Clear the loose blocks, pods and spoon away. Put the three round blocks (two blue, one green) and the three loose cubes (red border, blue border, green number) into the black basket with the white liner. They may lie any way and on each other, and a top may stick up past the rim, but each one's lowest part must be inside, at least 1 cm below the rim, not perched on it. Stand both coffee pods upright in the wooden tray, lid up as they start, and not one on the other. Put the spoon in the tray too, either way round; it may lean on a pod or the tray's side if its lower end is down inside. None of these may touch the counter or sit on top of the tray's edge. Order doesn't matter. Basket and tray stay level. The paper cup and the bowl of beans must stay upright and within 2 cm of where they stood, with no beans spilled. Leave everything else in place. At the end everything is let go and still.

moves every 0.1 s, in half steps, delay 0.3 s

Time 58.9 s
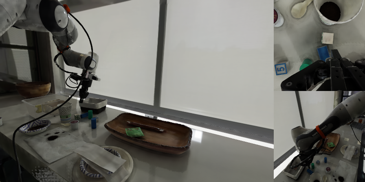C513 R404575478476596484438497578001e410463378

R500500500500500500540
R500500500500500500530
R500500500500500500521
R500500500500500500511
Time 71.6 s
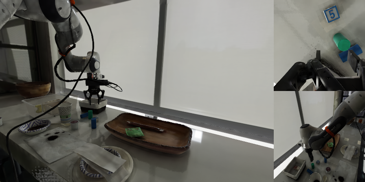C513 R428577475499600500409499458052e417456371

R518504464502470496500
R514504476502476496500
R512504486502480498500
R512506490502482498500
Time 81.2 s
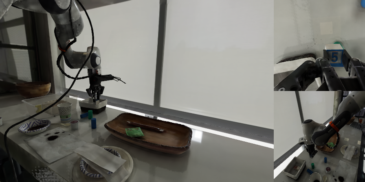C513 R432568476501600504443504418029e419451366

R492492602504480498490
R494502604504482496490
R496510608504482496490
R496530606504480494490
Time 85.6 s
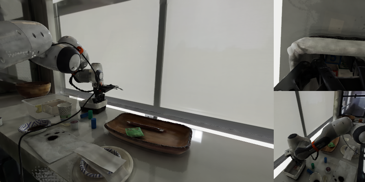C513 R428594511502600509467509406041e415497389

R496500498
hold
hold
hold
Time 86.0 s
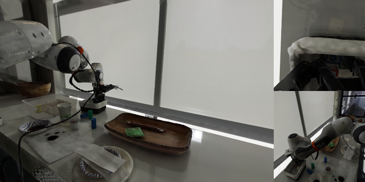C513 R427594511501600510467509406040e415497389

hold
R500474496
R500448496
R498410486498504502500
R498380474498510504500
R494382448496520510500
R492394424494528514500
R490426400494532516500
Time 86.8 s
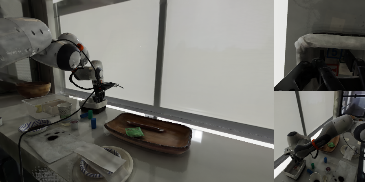C513 R428587512501599511466511407040e416492388

R490452386494534516500
R489478378496534516500
R487494374498534516500
R487504376500536516500
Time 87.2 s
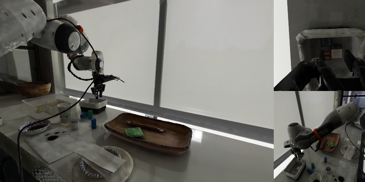C513 R427572506496599512454508411040e419476383

R487508378502536514500
R490502408502526510500
R490502420502524508500
R488502432502522508500
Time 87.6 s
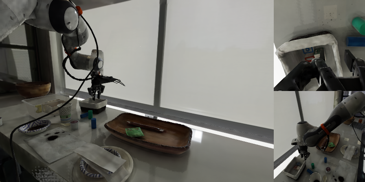C513 R426572491490599512440504420040e421461374

R488504440504522508500
R492500456504516506500
R494502470504514506500
R494504482502512504500
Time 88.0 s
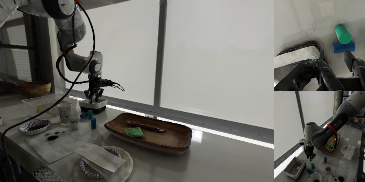C513 R425575479487598514431501427040e422453367

R494506488502510504500
R494508494502508504500
R494506496504508504500
R496504498504508504500
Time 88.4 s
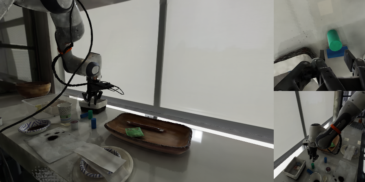C513 R424577473485598516427500431040e422451364

R496504500504508504500
R498502500502508502500
R498498504502506502500
R498494508
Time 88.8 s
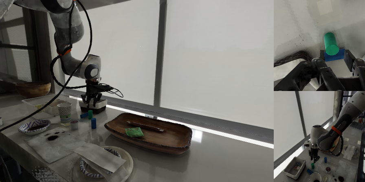C513 R423580471485597517426500433040e422450364

R500490510
R500490512
R500490512
R500490510
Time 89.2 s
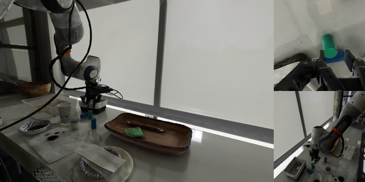C513 R423581470485597517425500434040e422450364

R500492510
R500494508
R500498506
R500500504
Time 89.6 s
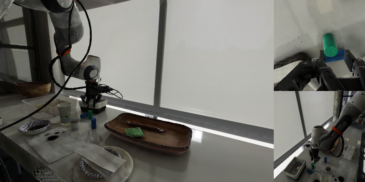C513 R423581471484597518424500435040e422450364

hold
hold
hold
hold
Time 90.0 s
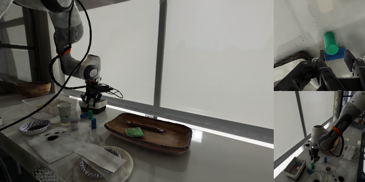C513 R423580471484597519424500435040e422450364

R500504500
R500504500
R500504500
R500504500
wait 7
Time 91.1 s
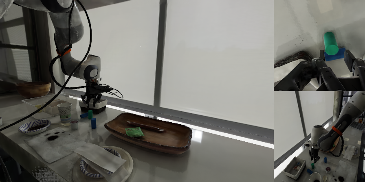C513 R423580471484597518424500435040e422450364

hold
R496518502500500500521
R494532504500500500521
R494540506500500500518
R496542510502500500508
R500538514
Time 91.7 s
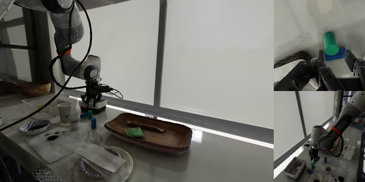C513 R423581471484597518424499435048e422451365

R502532516
R504526514
R504522514
R504520512504500496500
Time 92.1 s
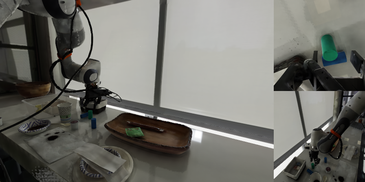C513 R421586471482597516424497435061e423454367

R504520512504500496500
R504518512504500496500
R506512510504500496500
R506508508504500496500
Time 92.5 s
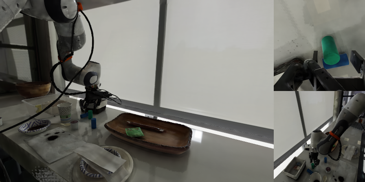C513 R420590472482597516424497435061e423456369

R508504508504500494500
R508502508504500494500
R508502508504500494500
R508502506504500496500
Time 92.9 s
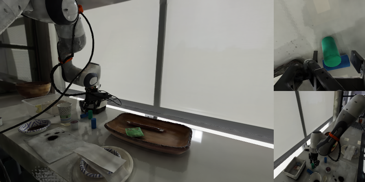C513 R420591473482597516424497435061e423457370

R506502504
R504502500
hold
hold
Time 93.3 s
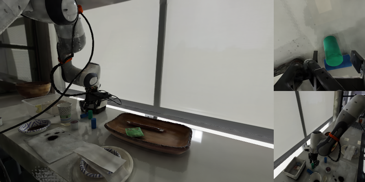C513 R420591473483597517424498435061e423457370

hold
hold
hold
hold
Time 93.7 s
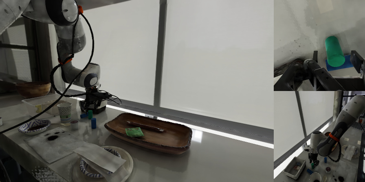C513 R421592474484597518424499435061e423458370

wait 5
R502498500500500500460
R502498500500500500460
R500498500500500500460
R500498500500500500460
R500498500500500500462
R500498500500500500470
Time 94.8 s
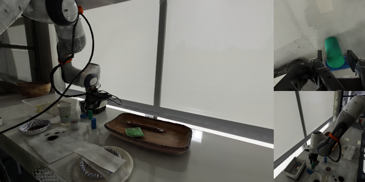C513 R421592474484597518424499435043e423458370

R500498500500500500471
R500498500500500500471
hold
hold
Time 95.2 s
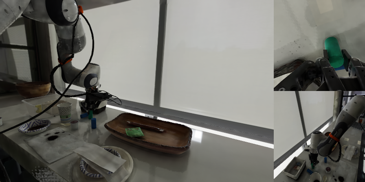C513 R421592474484597518424500435029e423457370

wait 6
R498498498
hold
R502476494
R506452490
R508414492500498500490
R508384494498496500490
R498378512498492500490
R486382530500488500490
R476408550500486502490
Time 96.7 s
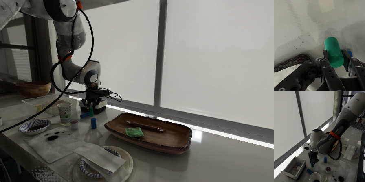C513 R422585474485597519424501435029e423454368

R470434566500484504490
R468460580500484504490
R468476590500482502490
R464492600500482502490
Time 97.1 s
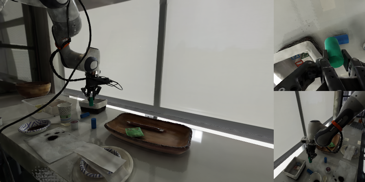C513 R421567478485597520426502432029e420448363

R464502606502482502490
R466510610502482502490
R468516612500482502490
R470526612500482502490
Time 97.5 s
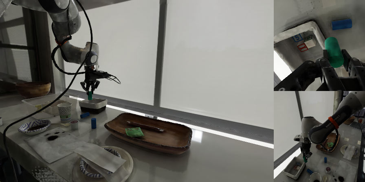C513 R416560488484597520430503428029e419451366

R470534612502482502490
R472554608502482502490
R474568602502482500490
R480586588502484500490
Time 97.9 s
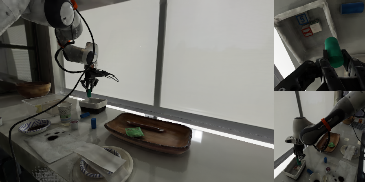C513 R411559501482597519435504424029e418460374

R484598576502486500490
R490602558500488500490
R494594542500490500490
R498582532500492498490
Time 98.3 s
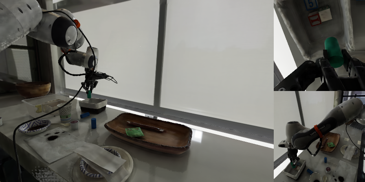C513 R406566512481596519440504420029e416474382

R498558522500492498490
R498548518502494498490
R498542514502494498490
R498540512502494498490
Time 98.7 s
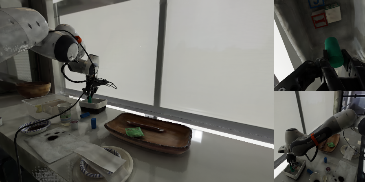C513 R406578516480596519441504419029e414486387

R498540512502494498490
R498540512502494498490
R498540514502494498490
R498540514502494498490
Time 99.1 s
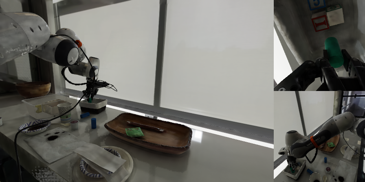C513 R406582517480596518441503419029e414489388

R498540514504494498490
R496534514504494496490
R496528512504494496490
R496522512502494496490
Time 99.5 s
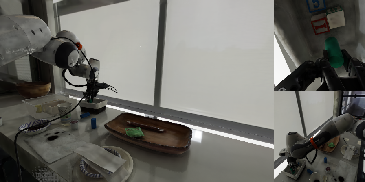C513 R406584517479596518441502419029e414491389

R498520512502494498490
R498520512502494498490
R498522510502494498490
R496520508
